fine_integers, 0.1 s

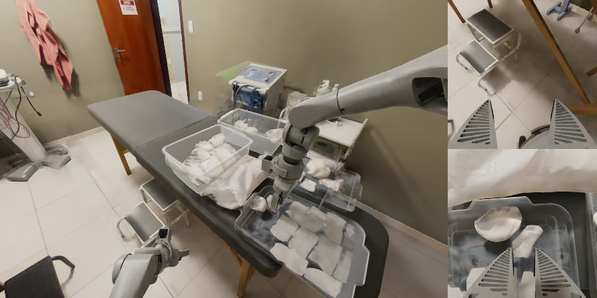R 499 -200 45, 0 -1 -100, 72 -70 1, 41. L 429 233 -200, 48 1 -88, 2 -100 1, 119. Base. Camera 53 25 648, 81 -1 -59, 0 -100 2
49919,-19956,4543,28854,12218,27,4119,42861,23267,-19975,30412,399,7837,11918,0,0,0

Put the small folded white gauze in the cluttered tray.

49897,-20000,4925,28856,12209,44,3759,42862,23266,-19971,30415,399,7827,11918,-7,-5,-6
